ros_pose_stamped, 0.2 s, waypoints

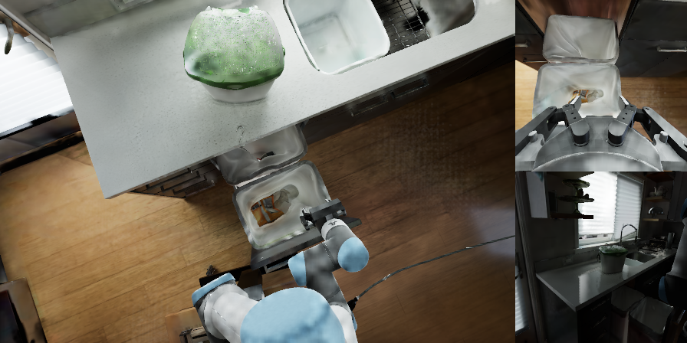R 307 -325 -30, 44 1 -90, 12 -99 5, 75. Camera 360 -129 919, 12 -3 -99, -25 -97 0
pose: {position: {x: 0.3073, y: -0.3253, z: -0.0304}, orientation: {x: 0.972, y: 0.066, z: 0.223, w: 0.011}}
gripper: {position: 0.0749}

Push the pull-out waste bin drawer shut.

pose: {position: {x: 0.1922, y: -0.3279, z: -0.0162}, orientation: {x: 0.984, y: 0.067, z: 0.163, w: 0.009}}
gripper: {position: 0.0747}
